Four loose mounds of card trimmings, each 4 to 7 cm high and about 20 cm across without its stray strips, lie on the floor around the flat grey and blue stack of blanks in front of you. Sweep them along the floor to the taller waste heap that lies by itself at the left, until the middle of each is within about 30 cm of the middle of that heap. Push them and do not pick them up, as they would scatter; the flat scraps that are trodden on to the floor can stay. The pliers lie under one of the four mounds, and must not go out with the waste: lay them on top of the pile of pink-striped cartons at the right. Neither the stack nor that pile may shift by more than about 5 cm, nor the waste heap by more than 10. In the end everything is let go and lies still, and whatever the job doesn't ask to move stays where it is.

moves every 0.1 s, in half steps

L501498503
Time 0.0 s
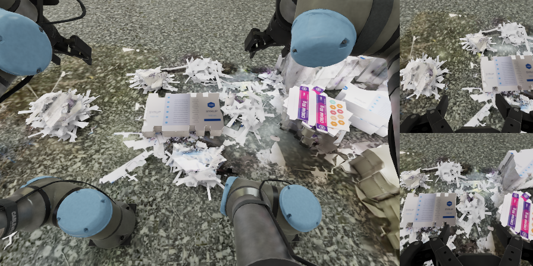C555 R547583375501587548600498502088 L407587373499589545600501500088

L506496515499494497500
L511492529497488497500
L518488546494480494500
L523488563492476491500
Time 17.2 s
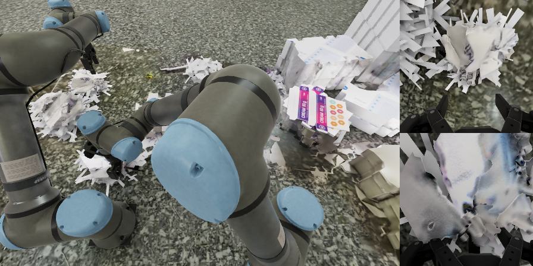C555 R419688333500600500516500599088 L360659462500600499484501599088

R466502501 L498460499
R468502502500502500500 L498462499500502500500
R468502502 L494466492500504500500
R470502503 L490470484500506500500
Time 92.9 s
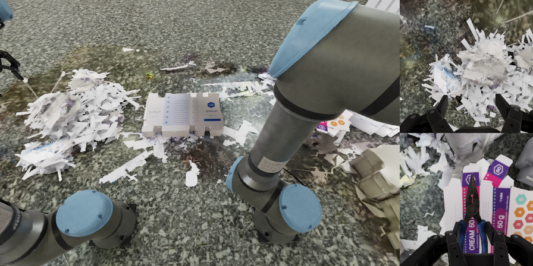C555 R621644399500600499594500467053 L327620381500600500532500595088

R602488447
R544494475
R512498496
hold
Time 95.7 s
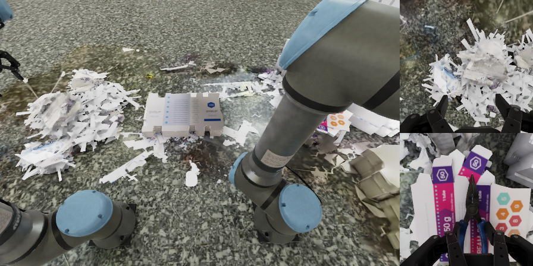C555 R630652395500600500594500467053 L327620381500600500532500595088

R498508499
R498506499
R500506500
R500506500
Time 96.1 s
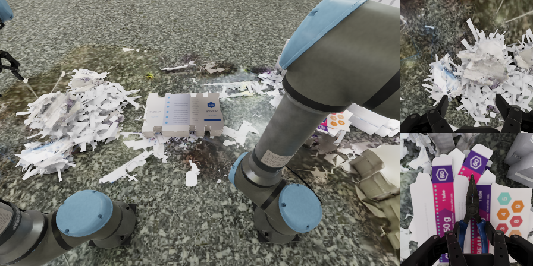C555 R630653395500600500594500467053 L327620381500600500532500595088

R500506500
R498506499
R498504499
hold
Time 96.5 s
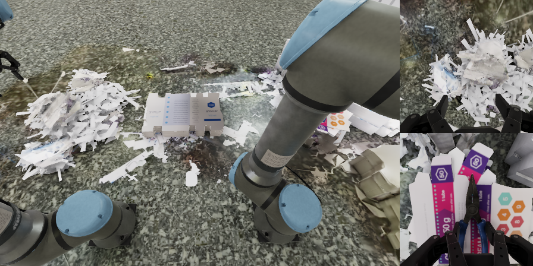C555 R630653394500600500594500467053 L327620381500600500532500595088

hold
hold
R500502500500500500535
R500502500500500500535
R500500500500500500535
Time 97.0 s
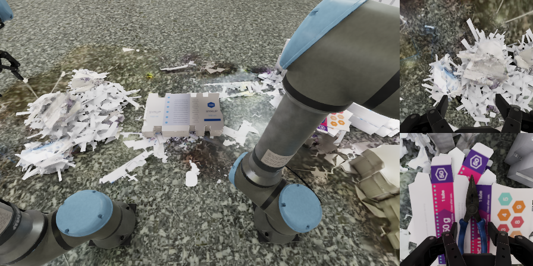C555 R630653394500600500594500467067 L327620381500600500532500595088

R500500500500500500527
R500500500500500500515
hold
hold
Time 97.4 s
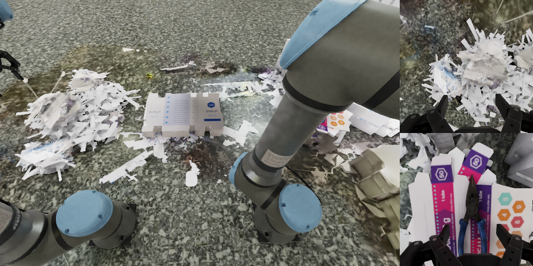C555 R630653394500600500594500467088 L327620381500600500532500595088

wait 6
R500488500
R500476500
R500466500
R500464500
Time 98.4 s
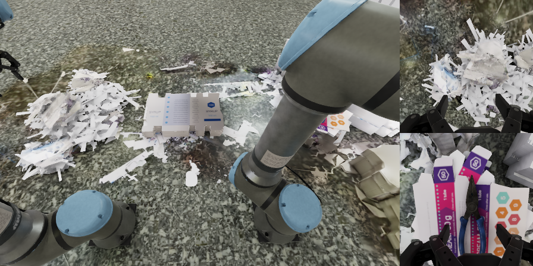C555 R630650394500600499594500467088 L327620381500600500532500595088

R500464500
R502462501
R502468501
R498468499
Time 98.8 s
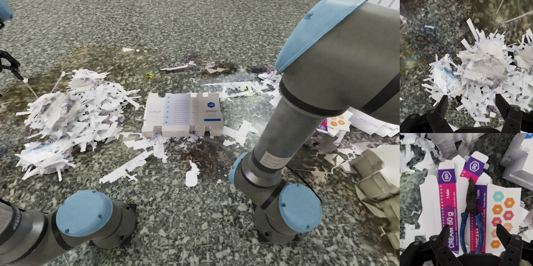C555 R630644394500600499594500467088 L327620381500600500532500595088

R496468499
R494462498
R494464498
R494464498
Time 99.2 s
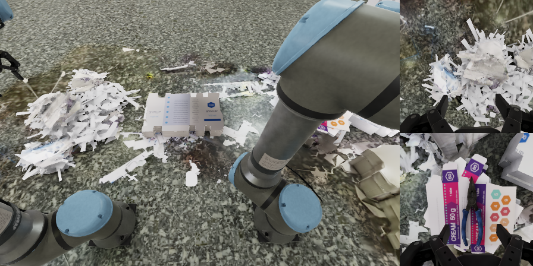C555 R629638394500600499594500467088 L327620381500600500532500595088

R494464498
R494464498
R492466497
R492468497
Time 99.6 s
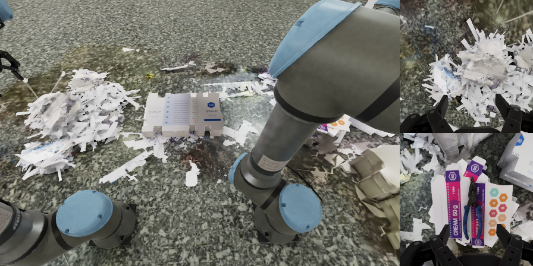C555 R628633393500600499594500467088 L327620381500600500532500595088

R491466497
R491466497
R489466496
R489466496
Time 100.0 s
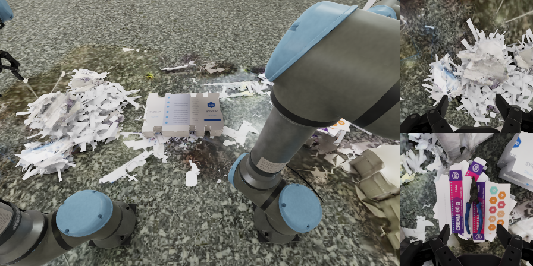C555 R626627393500600499594500467088 L327620381500600500532500595088

R489464496
R489464496
R489468496
R492480497
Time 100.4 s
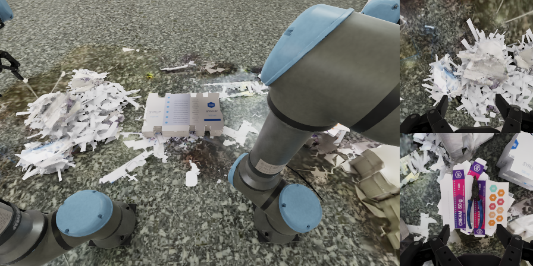C555 R624622392500600499594500467088 L327620381500600500532500595088

R498490499
R500496500
R500496500
hold
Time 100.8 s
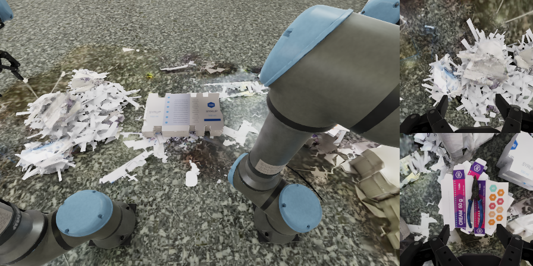C555 R624621392500600499594500467088 L327620381500600500532500595088

hold
hold
hold
hold
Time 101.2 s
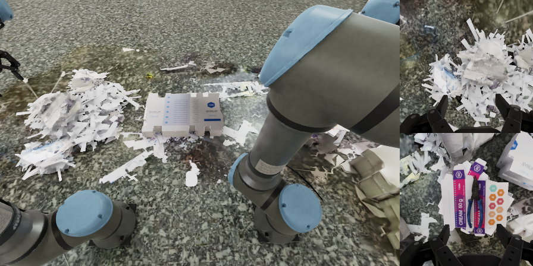C555 R624621392500600500594500467088 L327620381500600500532500595088

hold
hold
hold
hold
